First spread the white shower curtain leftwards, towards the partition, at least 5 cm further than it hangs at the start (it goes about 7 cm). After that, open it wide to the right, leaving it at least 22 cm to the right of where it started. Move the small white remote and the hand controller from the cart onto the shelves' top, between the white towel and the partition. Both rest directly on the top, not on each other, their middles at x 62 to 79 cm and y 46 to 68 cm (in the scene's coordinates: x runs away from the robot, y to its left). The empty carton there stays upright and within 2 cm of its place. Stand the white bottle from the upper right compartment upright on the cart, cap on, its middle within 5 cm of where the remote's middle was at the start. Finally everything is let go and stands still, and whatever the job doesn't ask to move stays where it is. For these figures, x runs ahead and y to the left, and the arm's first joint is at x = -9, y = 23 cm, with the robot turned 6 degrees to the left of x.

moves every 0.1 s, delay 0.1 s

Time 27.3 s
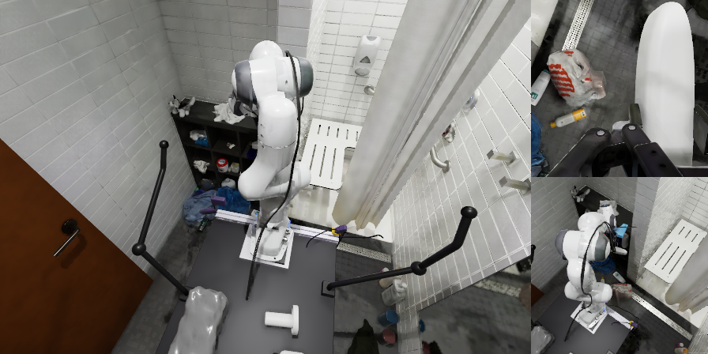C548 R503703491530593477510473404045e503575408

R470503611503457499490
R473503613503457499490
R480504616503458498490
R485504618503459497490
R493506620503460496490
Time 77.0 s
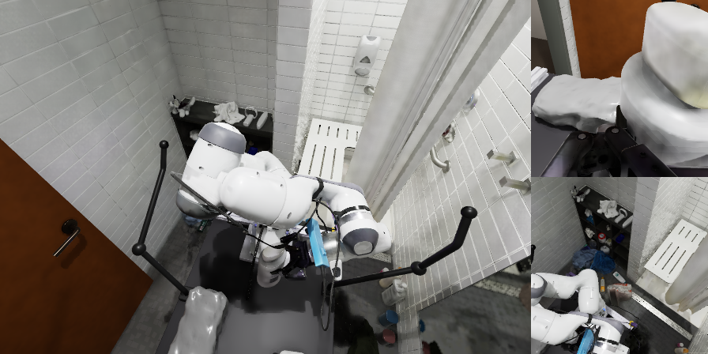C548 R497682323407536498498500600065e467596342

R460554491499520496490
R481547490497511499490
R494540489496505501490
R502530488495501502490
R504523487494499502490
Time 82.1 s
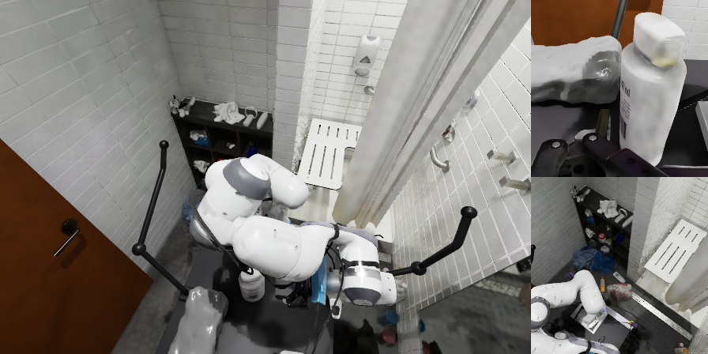C548 R506703316409539517519500598089e479604325

R501503501
R501502501
hold
hold
hold
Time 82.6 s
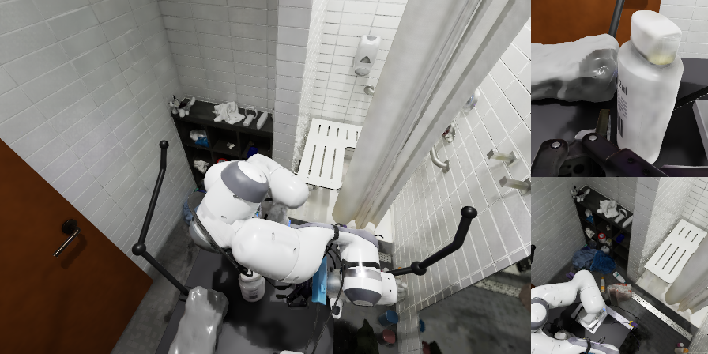C548 R506703317410539518520499598089e478605325

hold
hold
hold
hold
hold
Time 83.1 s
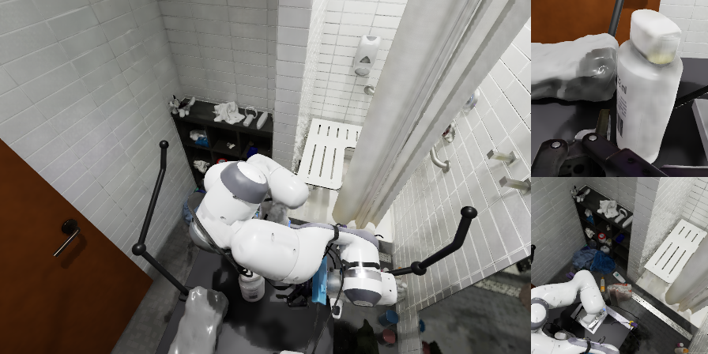C548 R506703317410539519520499598089e478606324

hold
hold
hold
hold
hold
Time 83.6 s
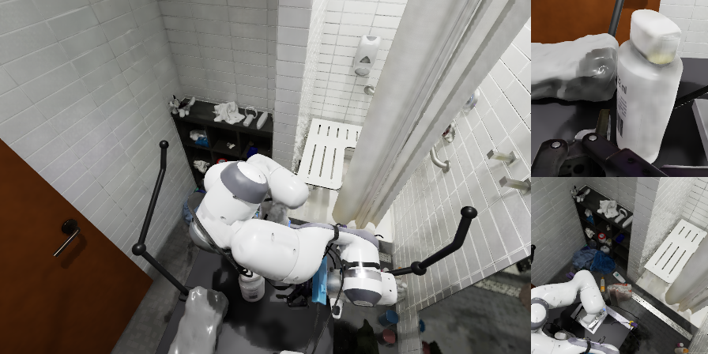C548 R506703317410539518520499598089e478606324

hold
hold
hold
hold
hold
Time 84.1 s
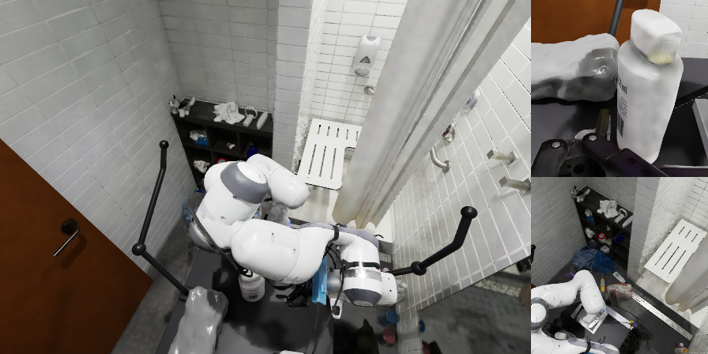C548 R506703316410539518520499598089e478606324

done
